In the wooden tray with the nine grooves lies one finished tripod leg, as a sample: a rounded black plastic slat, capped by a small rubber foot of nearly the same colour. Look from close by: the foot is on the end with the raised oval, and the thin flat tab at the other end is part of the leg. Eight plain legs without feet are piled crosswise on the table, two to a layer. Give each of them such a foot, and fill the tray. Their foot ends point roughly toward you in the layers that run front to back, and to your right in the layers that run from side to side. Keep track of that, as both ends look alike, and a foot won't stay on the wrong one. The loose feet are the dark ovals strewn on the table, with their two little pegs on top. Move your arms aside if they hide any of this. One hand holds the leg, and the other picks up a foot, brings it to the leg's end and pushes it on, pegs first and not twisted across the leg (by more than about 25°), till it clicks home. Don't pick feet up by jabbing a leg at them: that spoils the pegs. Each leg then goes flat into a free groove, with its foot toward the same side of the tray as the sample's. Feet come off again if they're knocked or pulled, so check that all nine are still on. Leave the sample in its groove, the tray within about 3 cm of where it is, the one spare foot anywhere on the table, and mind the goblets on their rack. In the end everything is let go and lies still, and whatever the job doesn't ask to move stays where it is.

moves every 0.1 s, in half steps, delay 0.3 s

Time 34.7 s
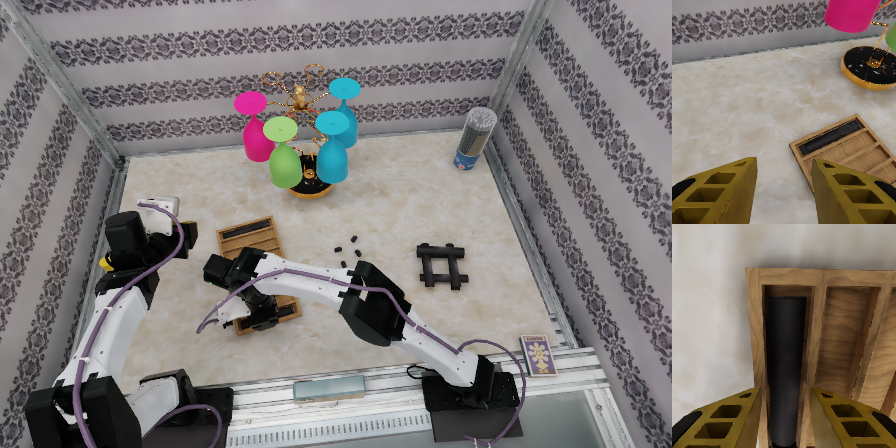C558 R457729329495600498468500595029 L414690371511552585599500487033

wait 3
R506490498500500498508
R512482495498500494508
R508462505500502498505
R503444514504506504500
R527438534504522506500 L537510483492522495500
R560438551504538506500 L573520464485542489500
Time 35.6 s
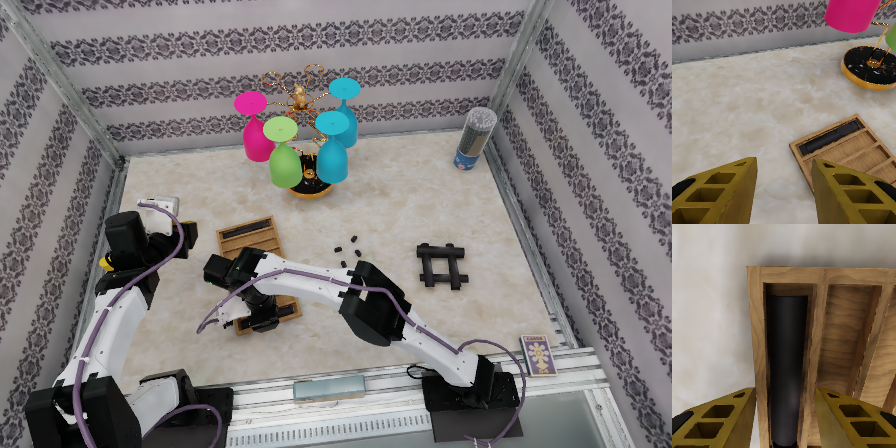C558 R458728329496600498468501595036 L414689371511552585599500487033

R608440575504560502500 L623518441485576493500
R627440594506572506500 L660512428488602497500
R633454599510580507500 L687506418496622500500
R631470597510580507500 L699504413502630500500
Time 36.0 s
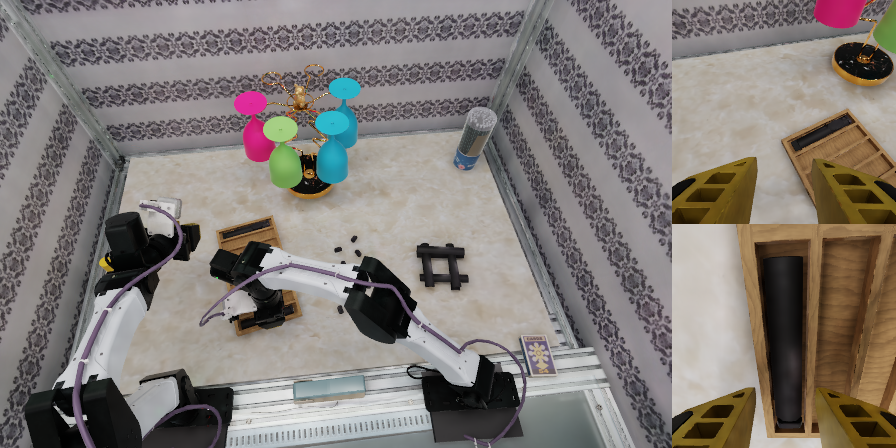C558 R465726331499600496478503597036 L418690369518554582598497480033

R627486594510580505500 L691516413504626498500
R627496594510580505500 L681528414504620496500
R622500588510576503500 L636530426502594494500
R618502579510570501500 L599524440500570494500
